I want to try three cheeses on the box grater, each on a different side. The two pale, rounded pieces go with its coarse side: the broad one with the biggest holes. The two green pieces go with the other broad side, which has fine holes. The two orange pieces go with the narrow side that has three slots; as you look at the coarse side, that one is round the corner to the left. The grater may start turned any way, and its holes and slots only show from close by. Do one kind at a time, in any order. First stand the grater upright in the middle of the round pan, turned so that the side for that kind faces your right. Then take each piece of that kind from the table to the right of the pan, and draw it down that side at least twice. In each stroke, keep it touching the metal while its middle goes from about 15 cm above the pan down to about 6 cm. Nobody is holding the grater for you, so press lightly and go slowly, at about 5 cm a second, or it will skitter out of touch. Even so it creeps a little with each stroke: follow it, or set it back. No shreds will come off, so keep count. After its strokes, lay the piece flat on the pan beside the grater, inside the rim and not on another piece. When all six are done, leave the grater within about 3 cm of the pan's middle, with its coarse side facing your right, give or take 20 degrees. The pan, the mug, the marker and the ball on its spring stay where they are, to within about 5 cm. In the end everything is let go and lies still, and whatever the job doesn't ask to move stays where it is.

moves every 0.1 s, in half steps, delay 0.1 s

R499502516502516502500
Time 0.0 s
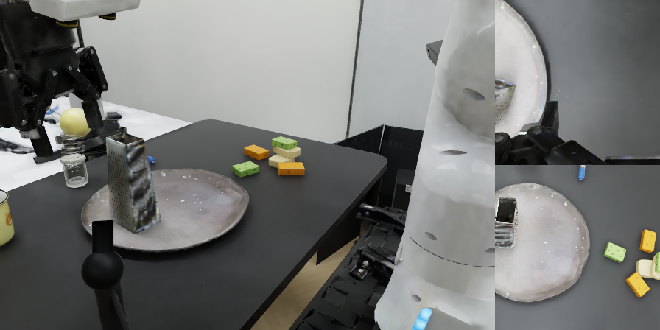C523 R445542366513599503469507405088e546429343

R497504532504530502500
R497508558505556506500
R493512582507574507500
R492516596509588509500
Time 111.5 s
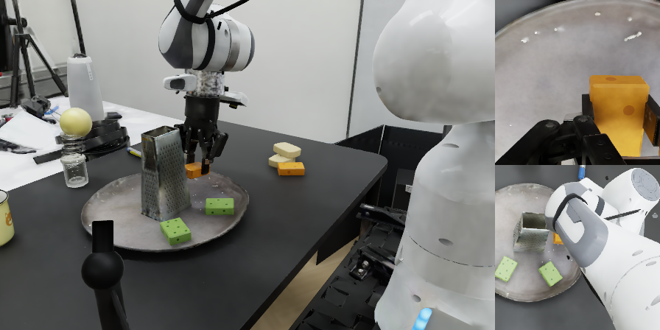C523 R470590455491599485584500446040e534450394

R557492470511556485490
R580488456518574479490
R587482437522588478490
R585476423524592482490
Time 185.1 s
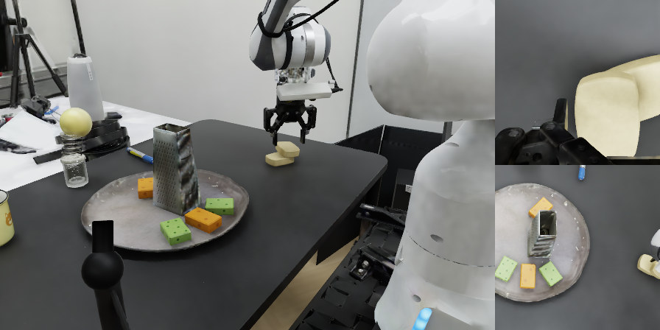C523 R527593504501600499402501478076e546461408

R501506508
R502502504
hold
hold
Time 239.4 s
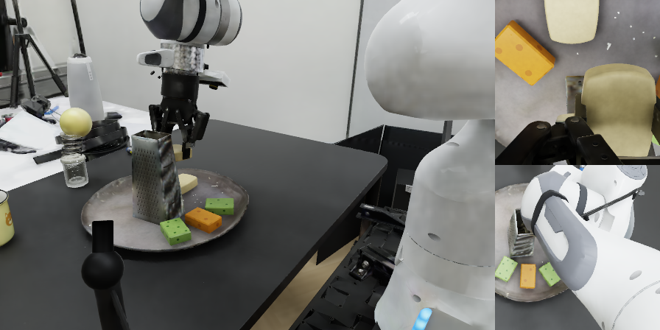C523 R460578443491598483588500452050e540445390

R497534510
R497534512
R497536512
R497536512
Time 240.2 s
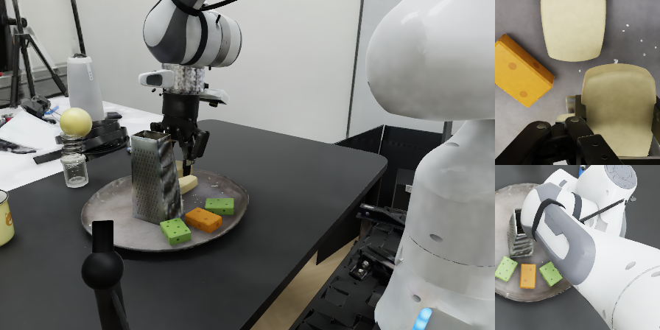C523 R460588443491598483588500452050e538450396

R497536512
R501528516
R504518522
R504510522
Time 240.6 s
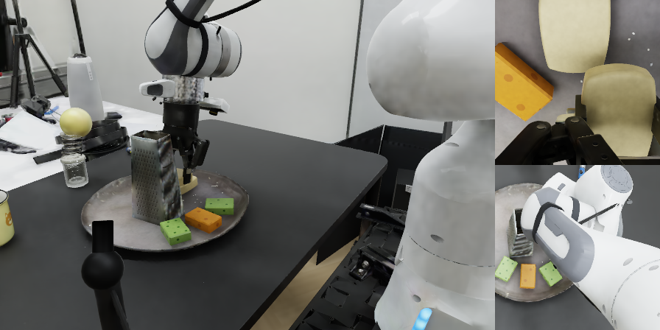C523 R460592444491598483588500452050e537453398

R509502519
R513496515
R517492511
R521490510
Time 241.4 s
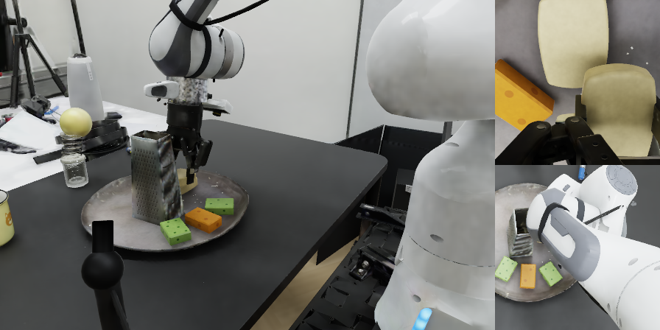C523 R461592446491598483587500451050e538453399

R516488503
R516488503
R516488503
R516490501
R514492497
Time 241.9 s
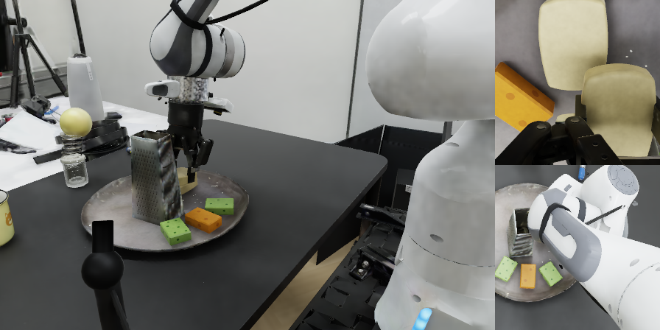C523 R462592447491598484587500451050e538453399

R513494493
R509498493
R504498494
R500500496
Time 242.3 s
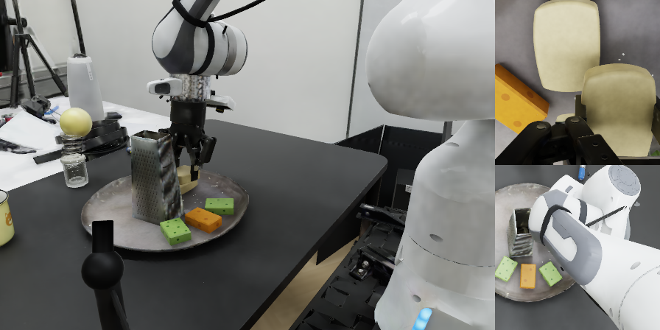C523 R464591447492598484588500452050e539452398

hold
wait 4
R491480491
R481460482500498500490
R482420480
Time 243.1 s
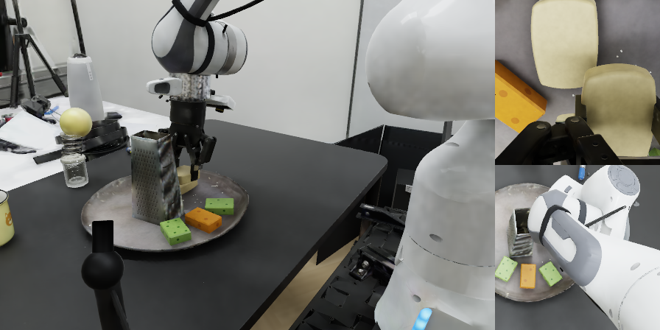C523 R463590446492598484588499453050e539450396

R485388483
R491374485
R495374486
R495408484
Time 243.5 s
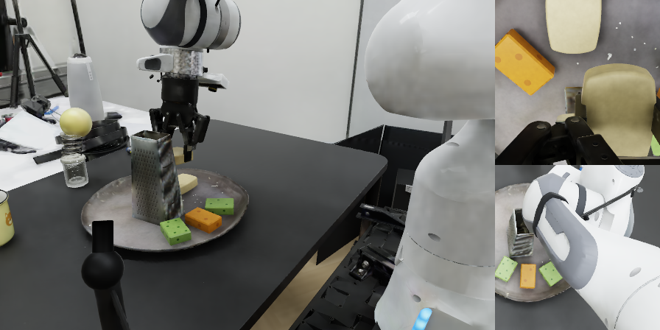C523 R461574444493599485589499454050e541445390

R494442479
R492476475
R490498475
R489504481496502504490
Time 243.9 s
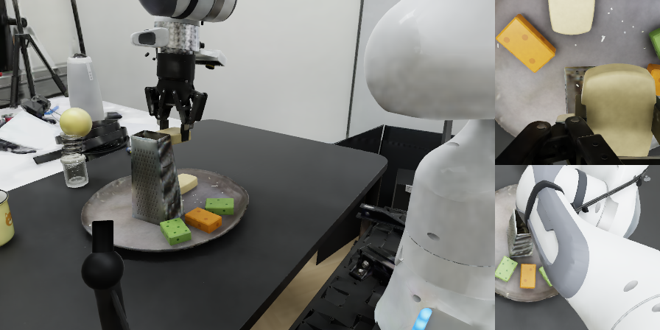C523 R460567441494599485589498454050e541441384

R489502489498504506490
R489498493498504506490
R486496495498504506490
R486496497500504506490
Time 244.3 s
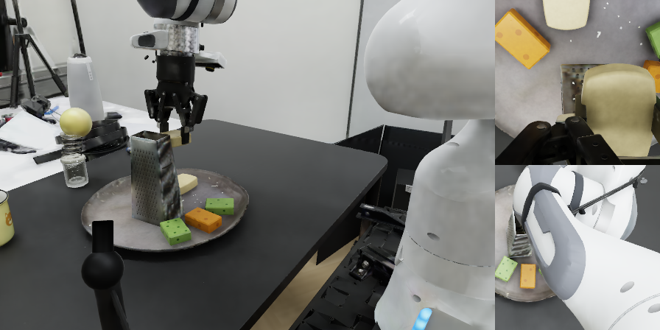C523 R461567440495599485589498455050e541440384

R486496497500504506490
R488506499
R490518501
R494528502
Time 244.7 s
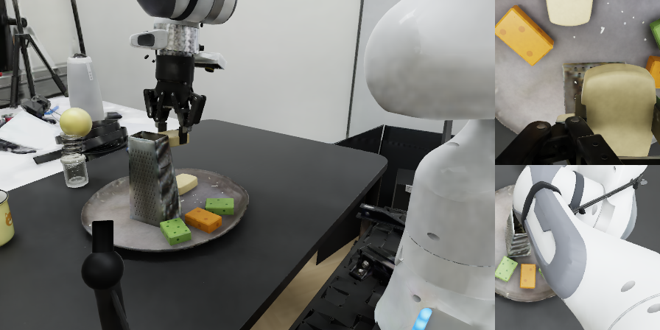C523 R460567440493599484588499453050e541441384

R494536504
R492542505
R491546507
R491550509
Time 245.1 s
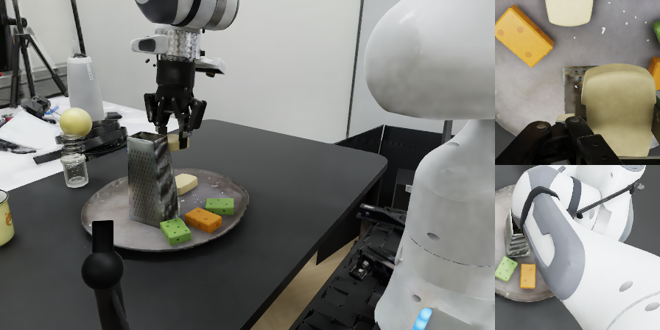C523 R460570439492598484588500453050e541441385

R491552511
R491552513
R491552513
R491552513
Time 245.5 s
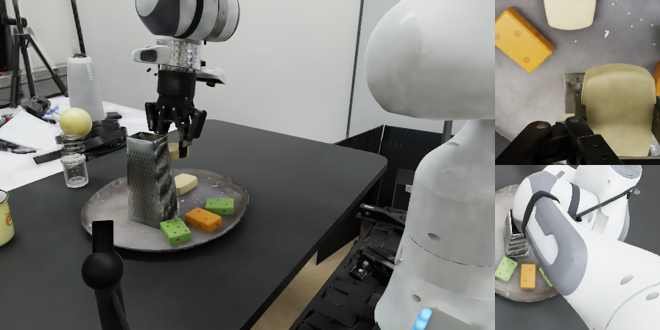C523 R459576439491598484588500453050e540443388

R491550513
R489550515
R489550515
R489552515
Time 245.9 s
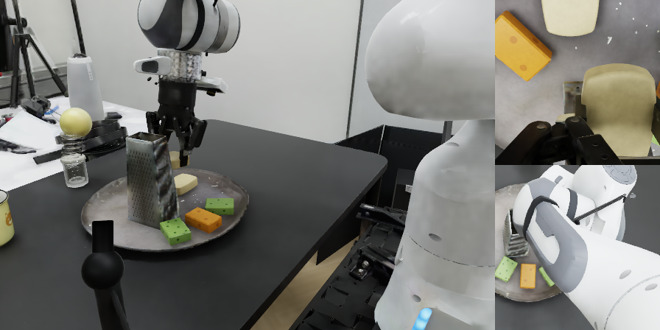C523 R459580440491598484589501453050e539446391

R487552515
R487552517
R485552517
R484552519
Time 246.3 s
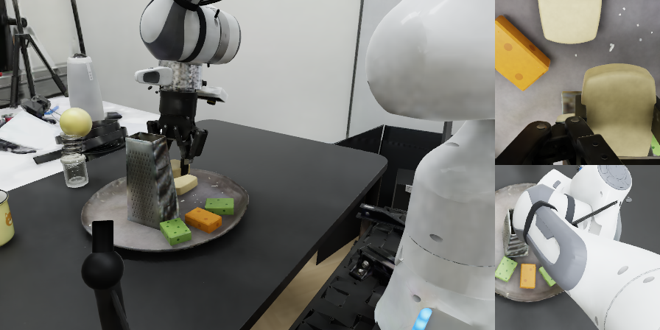C523 R459585440491598484589501454050e538448393

R484552519
R488544525
R492538529
R492528529
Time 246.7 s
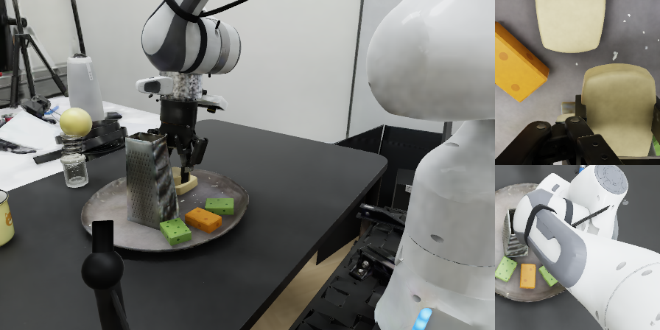C523 R459590440491598483589501454050e538450395

R496520526
R500514522
R505512518
R509508519
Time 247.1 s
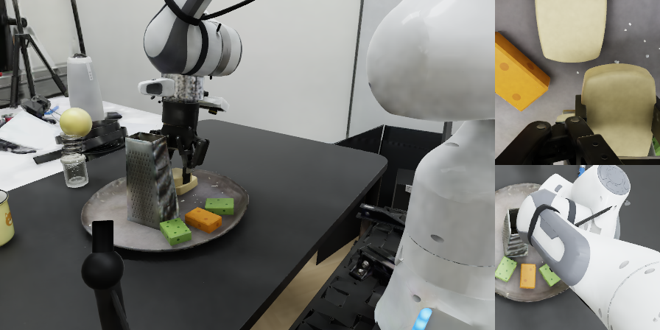C523 R460590442491598483588501453050e538451396

R511506519
R511506517
R507506515
R505506512
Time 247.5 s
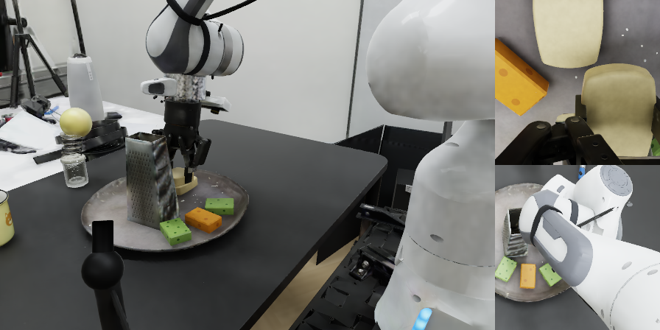C523 R461590443490598484588501453050e538451397

R503506510
R503506510
R503506510
R503506510
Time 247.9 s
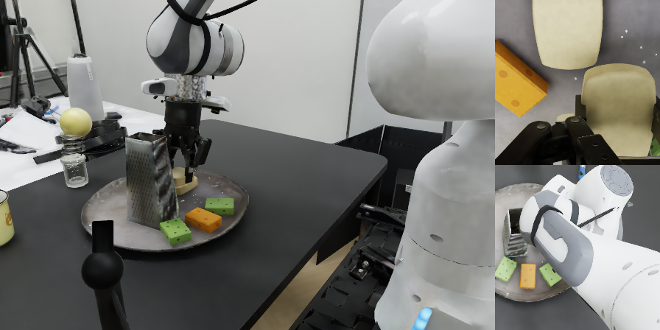C523 R461590443491598484588501453050e538451397

R501506508
R500504506
R496504504
R496504502
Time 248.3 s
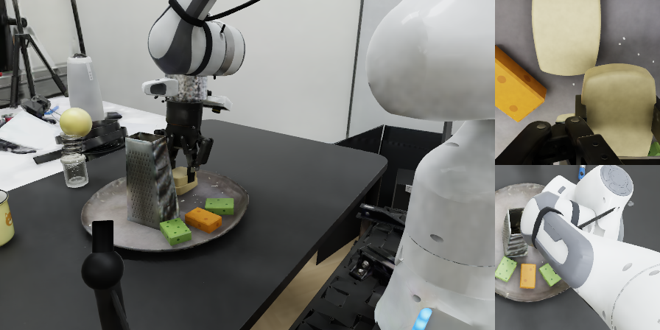C523 R462590444492599485589500454050e538451397

R496504502
R496506500
R496504500
R496504498
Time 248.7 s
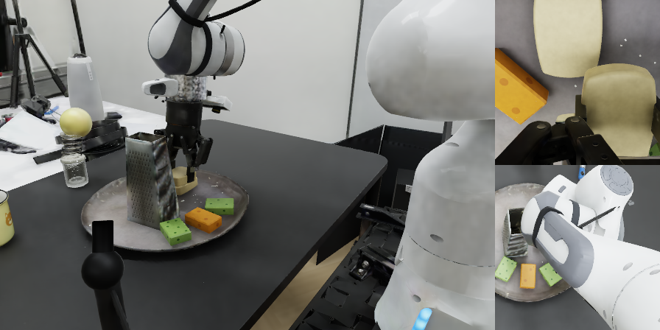C523 R462591444492599485588500453050e538451397

hold
hold
hold
hold
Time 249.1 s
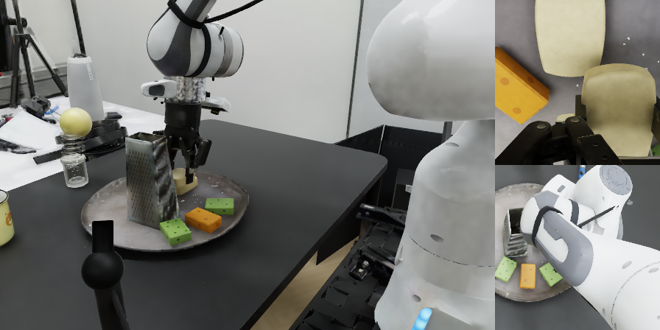C523 R461591444492598485588500453050e538452397

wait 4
R514498505502508496490
R527498512505518492490
R554496524513538487490
R578492532519552484490
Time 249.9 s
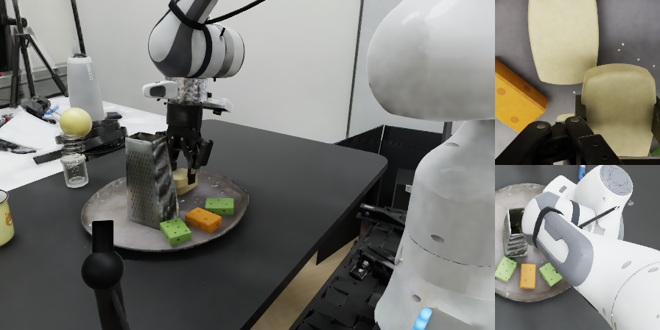C523 R464592446494599486584497446050e537451397

R582498531523556484490
R578506522525554488490
R556522507519536493490
R534534497512520497490
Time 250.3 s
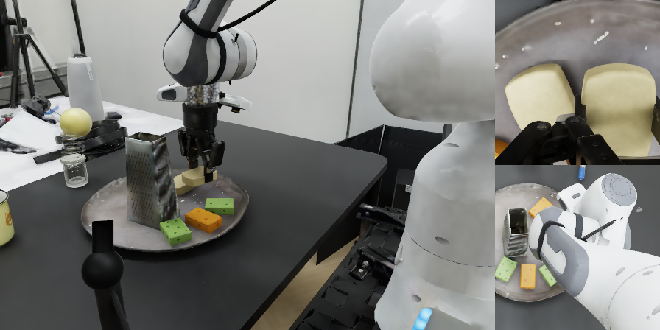C523 R474594452501600497567497426050e536450395

R517536491506510500490
R507536493504504502490
R502536494
R500536494
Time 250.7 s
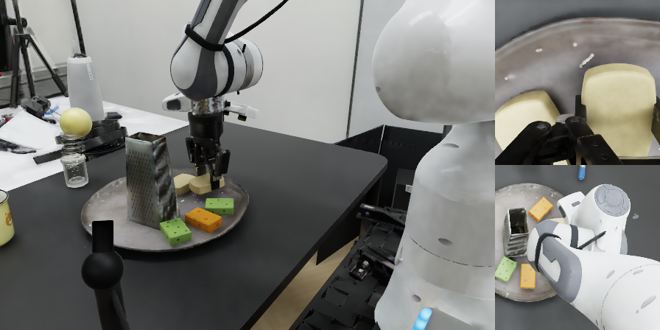C523 R477599452502600499564497423050e534451395

R500526494
R500516494
R500508496
R500504496
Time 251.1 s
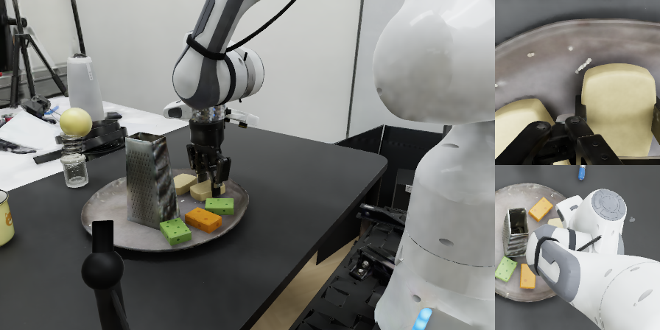C523 R477602451502600498564497423050e533452396

R500502496
R500502496
R500502496
R500502496
R502504494502502504514
R502502494502502502510
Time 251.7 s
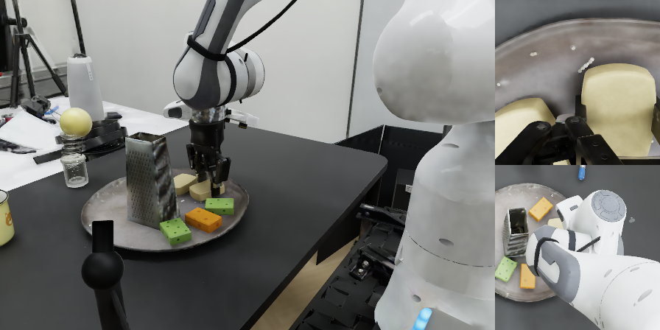C523 R477602451501600499564499423050e533452396

R504500494500500502510
R502498498500500500505
R502498498
R502496500
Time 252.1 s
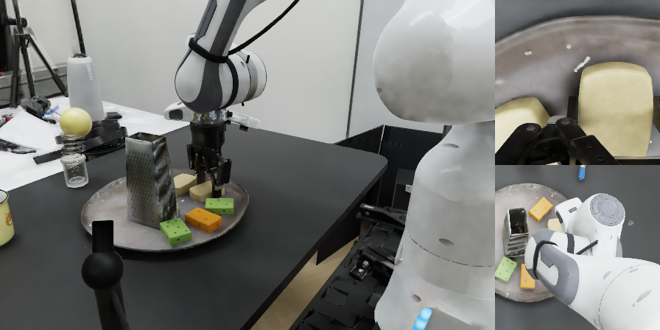C523 R477603451500600500564500423060e533452396

R502496500
R502496500
R502496500
R502496500
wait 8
R500486498
R500470498
R500436498500500500528
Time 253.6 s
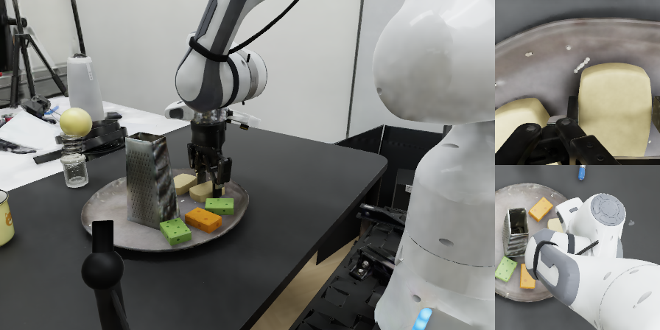C523 R477601451500600500563500423060e534451395

R500408498500500500528
R500374496498500500526
R501350492498500502517
R499334488498498502508
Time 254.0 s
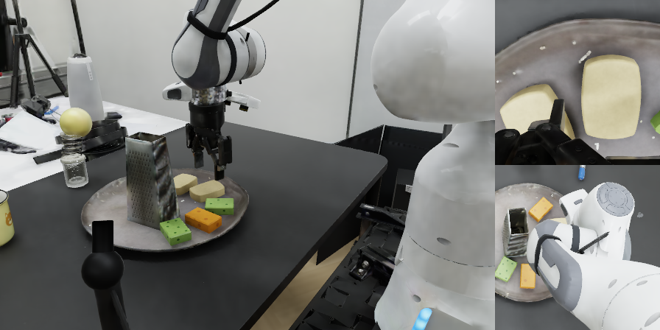C523 R477586452501600501563500422088e538444387

R501328486
R494336477
R484346471496498504500
R454384446496480506500
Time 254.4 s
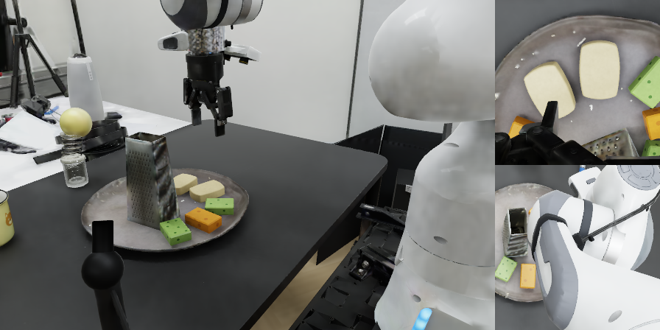C523 R477561451503600502562500422088e542436373

R428416428496462506500
R399458406494448505500
R383490388494442505500
R382506390492444505500
